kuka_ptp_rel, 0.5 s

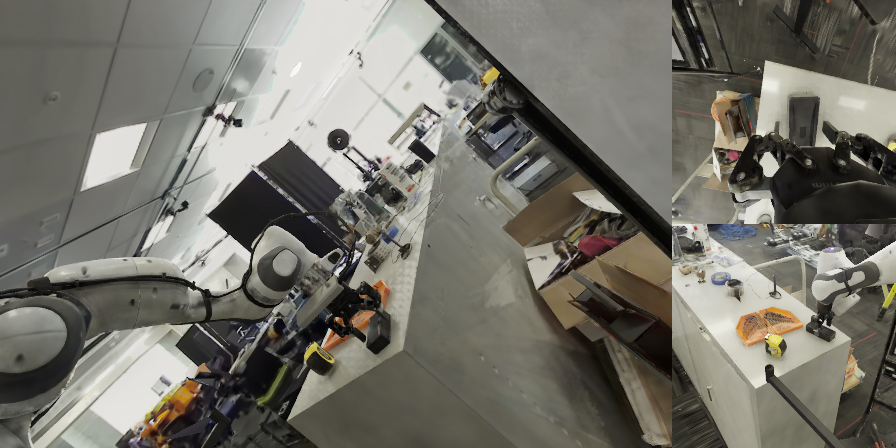R joints 11 14 10 -115 -4 129 -16, 560 208 27, 2 0 -100, -61 80 -1, 78. Camera 228 -517 317, 55 83 -7, 52 -41 -75

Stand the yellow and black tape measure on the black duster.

PTP_REL {A1 1.95, A2 -3.18, A3 3.28, A4 7.38, A5 0.26, A6 -11.04, A7 0.90}
GRIP(87.4)
